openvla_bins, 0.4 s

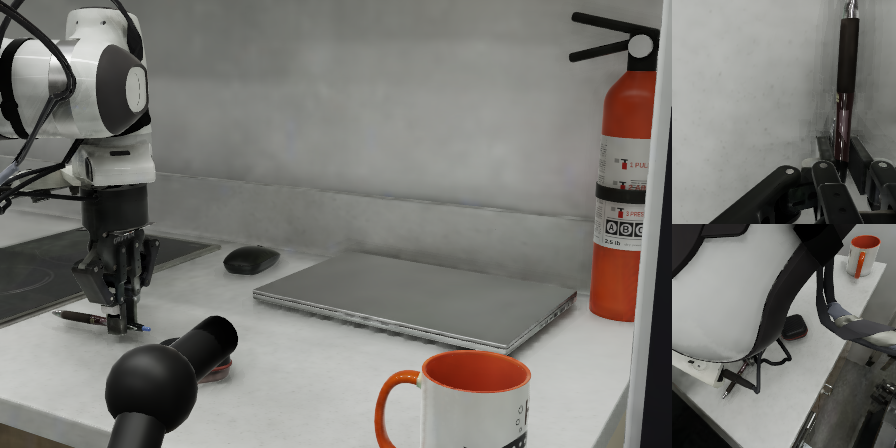R -249 111 973, 0 97 24, 38 -22 90, 14. Camera 350, 0 -97 -23

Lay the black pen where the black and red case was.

128 136 130 128 128 128 1
